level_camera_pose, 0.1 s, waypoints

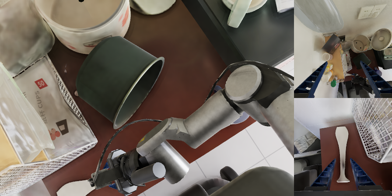R -110 1068 -35, -53 82 -21, -37 0 93, 46. L -342 439 166, -21 83 52, 92 -1 39, 101. Camera 1126, 0 98 18, 100 0 0
R473767241447582479463500593046 L415610292479583552592499539101

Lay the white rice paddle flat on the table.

R467777238447582479463500593046
